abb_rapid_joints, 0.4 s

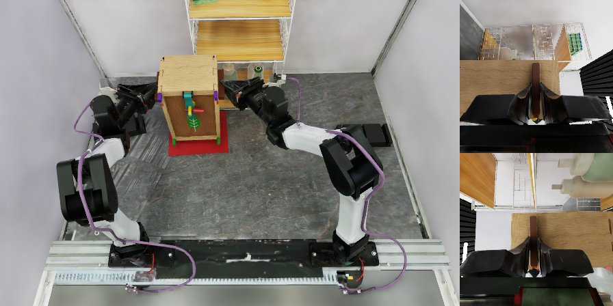R joints 31 112 69 44 -4 89, 465 45 248, 81 59 3, 2 3 -100, 17. L joints 10 91 47 44 36 -88, 454 261 253, 91 -42 2, -3 -2 100, 17. Camera -189 12 955, 50 2 -87, 0 -100 -3
T_ROB_R: MoveAbsJ [30.8,112.1,68.8,43.6,-4.2,89.4], vmax, fine, tool0;
T_ROB_R: g_MoveTo 16.6;
T_ROB_L: MoveAbsJ [10.5,91.0,47.4,43.7,35.9,-87.6], vmax, fine, tool0;
T_ROB_L: g_MoveTo 16.7;

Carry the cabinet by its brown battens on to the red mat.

T_ROB_R: MoveAbsJ [31.2,114.8,68.1,45.3,-4.0,88.5], vmax, fine, tool0;
T_ROB_R: g_MoveTo 0.1;
T_ROB_L: MoveAbsJ [11.0,95.0,44.1,49.4,36.2,-88.9], vmax, fine, tool0;
T_ROB_L: g_MoveTo 0.4;
